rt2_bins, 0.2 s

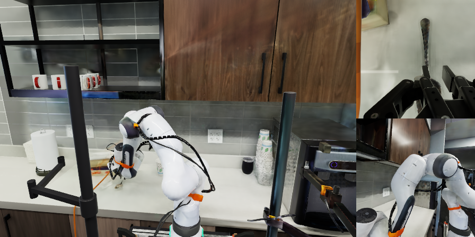R 509 478 52, 46 19 -87, 0 -98 -21, 26. Camera -768 -43 827, 96 10 -26, 10 -99 0

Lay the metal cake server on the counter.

0 132 130 124 128 128 128 180
